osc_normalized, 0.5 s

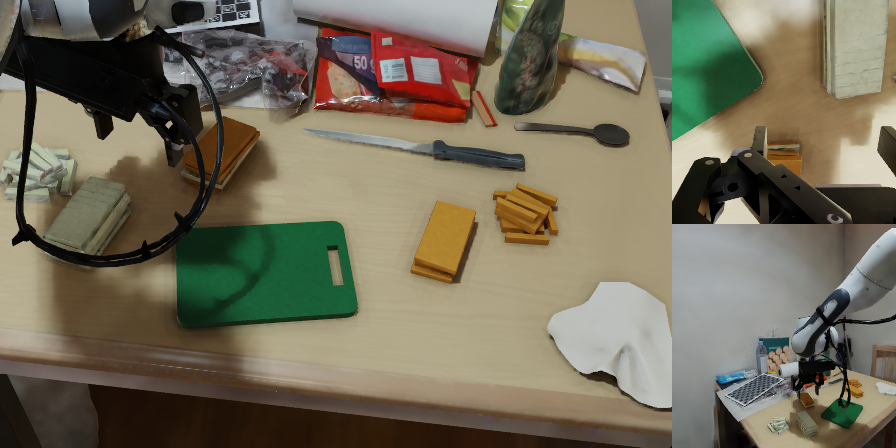R 664 9 102, 2 -2 -100, 35 94 -1, 82. Camera 22 -199 743, 66 -1 -75, 7 -99 8

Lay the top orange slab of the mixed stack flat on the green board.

[0.317, -0.304, -0.214, -0.002, 0.010, -0.091, -0.86]
